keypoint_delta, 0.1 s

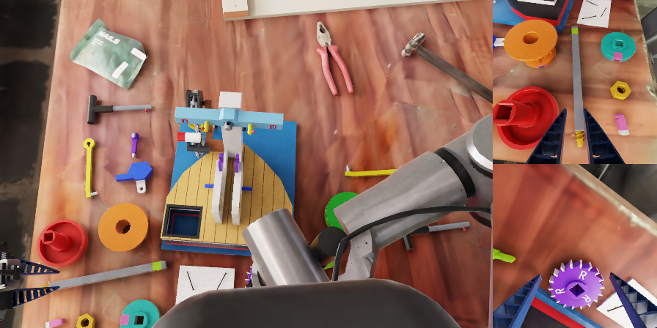R 44 755 60, 0 100 0, -79 0 -61, 94. L -347 733 67, 70 71 12, 16 1 -99, 23. Camera 775, 0 93 37, 100 0 0

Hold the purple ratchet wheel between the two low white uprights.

R499505498496501497504500503 L500500500499500504501500495
